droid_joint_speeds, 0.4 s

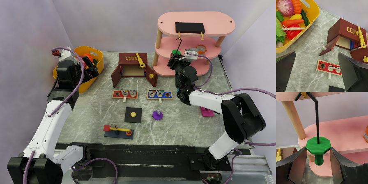R joints 27 96 51 58 27 2, 470 -147 271, 98 -1 20, 2 -99 -14, 45. L joints -1 59 52 -12 -4 -24, 356 299 264, 94 5 -33, 18 -91 37, 85. Camera -144 44 846, 55 1 -83, 2 -100 1

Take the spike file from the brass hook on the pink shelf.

[0.00, 0.00, 0.00, -0.01, 0.00, 0.00, 0.60, 0.00, 0.00, 0.00, 0.00, 0.00, 0.00, 0.00]
